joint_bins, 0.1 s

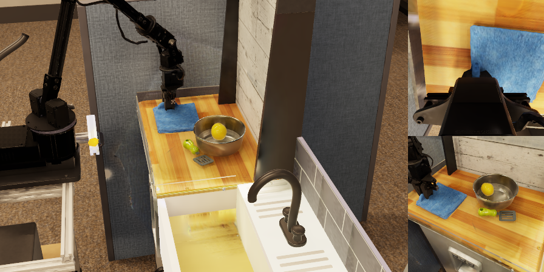R joints 34 20 25 0 45 28, 264 167 26, 1 0 -100, 9 -100 0, 9. Camera 108 -1022 673, 17 83 -53, 98 -20 0

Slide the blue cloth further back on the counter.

121 139 109 128 136 124 0
